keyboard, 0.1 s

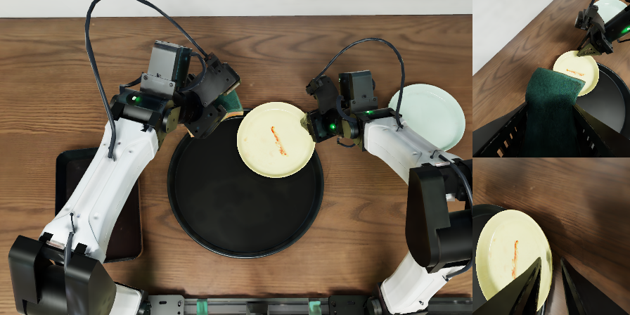R 167 841 394, -38 83 41, 87 18 46, 29. L -47 689 356, 44 79 43, 64 7 -77, 53. Camera 894, -1 94 34, 100 1 0

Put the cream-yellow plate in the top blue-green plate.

R> x4 L> x39
